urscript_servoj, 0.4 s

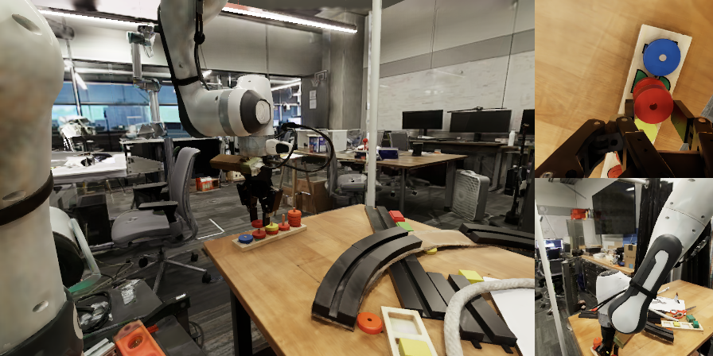R joints 18 15 7 -138 -4 154 19, 455 212 60, 0 0 -100, -15 99 0, 36. Camera 61 -295 305, 63 75 -21, 76 -65 -3
servoj([0.3130, 0.2583, 0.1166, -2.4038, -0.0699, 2.6797, 0.3355])
rq_move(144)

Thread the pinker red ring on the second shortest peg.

servoj([0.3238, 0.2697, 0.1095, -2.3985, -0.0887, 2.6796, 0.3763])
rq_move(255)
